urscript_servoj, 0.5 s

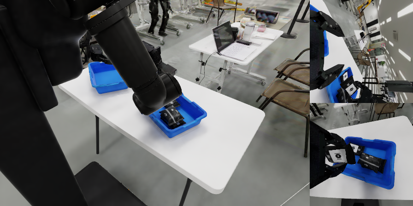R joints -24 -23 60 -112 -107 -69 -81, 380 -98 149, 31 3 -95, -95 9 -31, 65. L joints 28 35 -7 -124 8 5 -1, 395 172 253, 89 -39 -24, -45 -86 -23, 103. Camera -241 -591 697, 60 50 -63, 64 -77 1
servoj([-0.4191, -0.4094, 1.0491, -1.9592, -1.8659, -1.2036, -1.4137]) # right
rq_move(95) # right
servoj([0.4944, 0.6179, -0.1235, -2.1601, 0.1451, 0.0873, -0.0245]) # left
rq_move(0) # left

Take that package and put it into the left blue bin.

servoj([-0.6535, -0.2591, 1.2124, -1.7769, -1.9067, -0.8753, -1.4265]) # right
rq_move(137) # right
servoj([0.2597, 0.8095, -0.2814, -2.0260, 0.0606, 0.0911, -0.3577]) # left
